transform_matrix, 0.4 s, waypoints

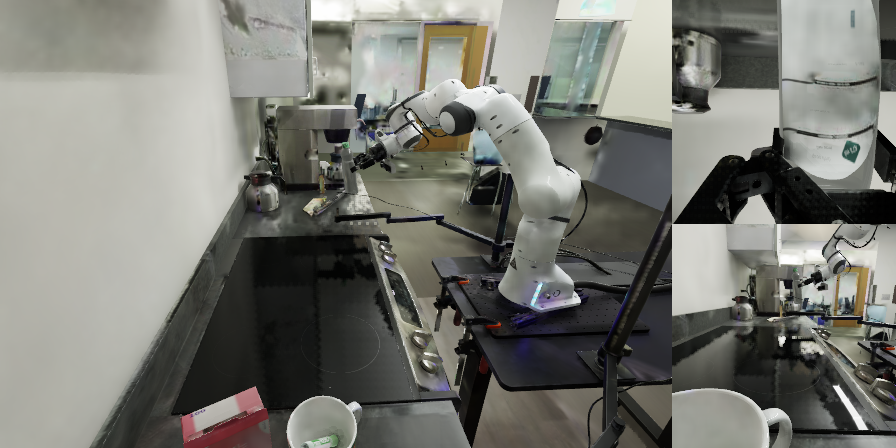R 492 -607 248, 88 18 -43, -19 98 3, 66. Camera 621 831 649, -4 -91 -42, -100 5 0
matrix: -0.431 -0.189 0.883 0.492 -0.056 0.982 0.182 -0.607 -0.901 0.029 -0.433 0.248; gripper: 0.066

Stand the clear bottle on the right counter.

matrix: -0.338 -0.259 0.905 0.500 -0.087 0.966 0.244 -0.627 -0.937 0.004 -0.349 0.145; gripper: 0.026
